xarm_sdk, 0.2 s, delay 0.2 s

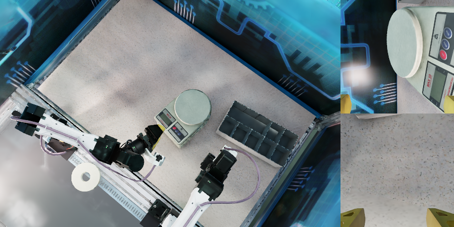R 291 -305 152, 41 0 -91, 0 -100 0, 44. L 238 -65 228, 88 -25 -40, -41 1 -91, 70. Camera 138 -195 1281, 17 13 -98, 62 -79 0
right.set_servo_cartesian([290.5, -304.8, 151.9, -180.0, -23.9, -0.1])
right.set_gripper_position(398)
left.set_servo_cartesian([238.3, -65.4, 227.8, -113.6, -5.7, -103.5])
left.set_gripper_position(635)

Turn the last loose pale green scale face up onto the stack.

right.set_servo_cartesian([290.6, -304.9, 151.8, -180.0, -23.9, -0.1])
right.set_gripper_position(401)
left.set_servo_cartesian([231.1, -64.4, 233.9, -115.4, -5.8, -105.1])
left.set_gripper_position(642)
